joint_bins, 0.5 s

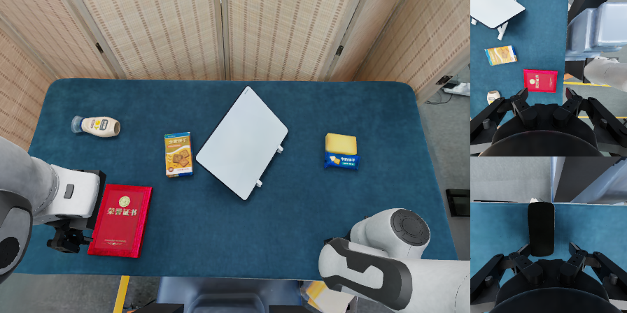R joints -27 4 4 -169 -8 171 119, 285 -360 26, -5 0 -100, -2 100 0, 85. L joints -1 -41 1 -154 1 111 45, 319 253 304, -4 0 -100, -100 1 4, 85. Camera 234 -48 863, 37 2 -93, 1 -100 -1

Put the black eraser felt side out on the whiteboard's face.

126 130 124 139 106 90 139 255 128 128 128 128 128 128 128 255
